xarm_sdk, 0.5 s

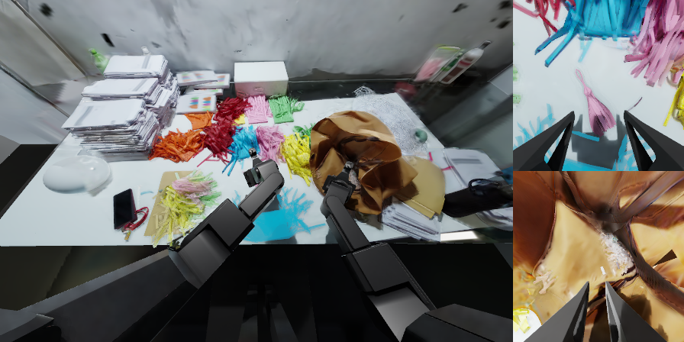R 484 -338 64, 53 -53 -66, -55 -81 21, 24. L 514 21 68, 34 15 -93, 42 -91 1, 78. Base. Camera 218 27 641, 49 0 -87, 0 -100 0
right.set_servo_cartesian([483.8, -338.0, 63.6, 162.4, -46.1, -21.6])
right.set_gripper_position(203)
left.set_servo_cartesian([514.4, 21.4, 67.7, 179.3, -22.1, 25.1])
left.set_gripper_position(664)
base.move(0.0, 0.0, 0.0)

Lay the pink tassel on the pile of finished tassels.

right.set_servo_cartesian([482.7, -338.4, 62.7, 162.3, -45.9, -21.6])
right.set_gripper_position(204)
left.set_servo_cartesian([523.6, 24.6, 55.2, 178.7, -23.1, 24.4])
left.set_gripper_position(662)
